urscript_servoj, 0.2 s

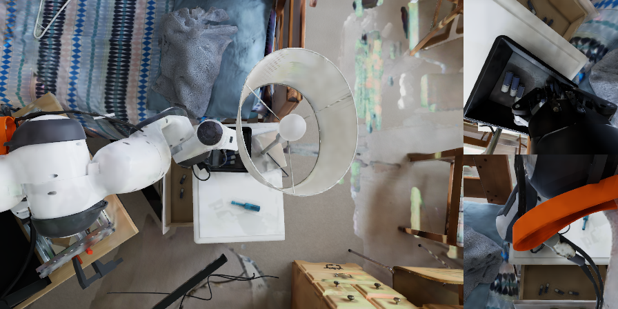R joints -37 52 15 -113 -23 165 -5, 559 -163 100, 8 9 -99, 0 100 9, 19. Camera 501 -345 1230, 6 9 -99, 84 -54 0
servoj([-0.6412, 0.9001, 0.2674, -1.9716, -0.4012, 2.8736, -0.0803])
rq_move(201)

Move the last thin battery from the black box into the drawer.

servoj([-0.6361, 0.9077, 0.2613, -1.9677, -0.4046, 2.8914, -0.0858])
rq_move(203)
